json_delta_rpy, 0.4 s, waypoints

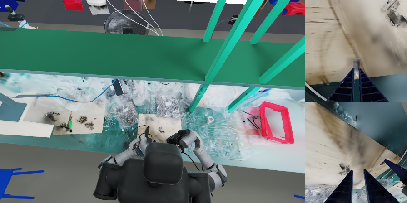R 309 -95 90, 10 38 -92, -68 70 22, 22. L 288 44 32, 32 -13 -94, 3 -99 15, 11. Camera 7 21 1367, 45 2 -89, 9 -100 2

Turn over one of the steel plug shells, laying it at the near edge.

{"right": {"position": {"x": -0.3, "y": 1.1, "z": 1.0}, "rotation": {"roll": 0.0, "pitch": -0.3, "yaw": 0.2}, "grip": 0.22}, "left": {"position": {"x": -1.3, "y": 1.1, "z": -9.8}, "rotation": {"roll": 8.6, "pitch": -1.2, "yaw": 1.2}, "grip": 0.00}}
